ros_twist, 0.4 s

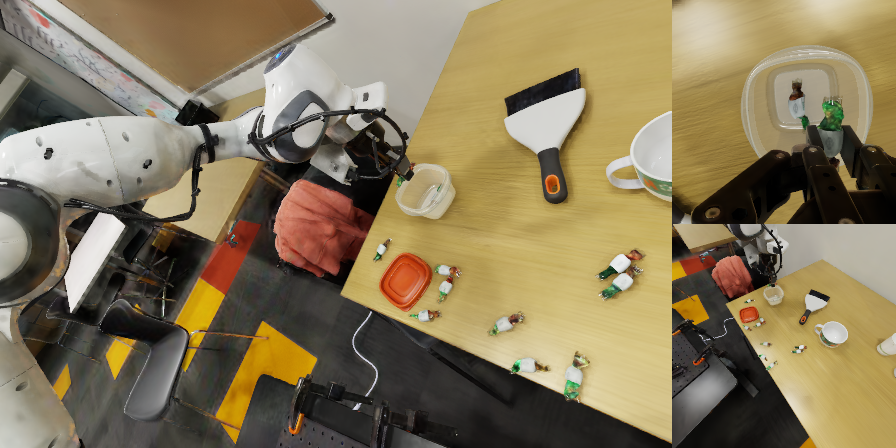R 659 -67 123, 0 0 -100, 53 85 0, 20. Camera 239 -514 631, 37 72 -59, 26 -69 -67

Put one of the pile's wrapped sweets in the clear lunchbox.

twist: {linear: {x: 0.004, y: -0.002, z: -0.073}, angular: {x: 0.01, y: 0.02, z: 0.23}}
gripper: {position: 0.000}
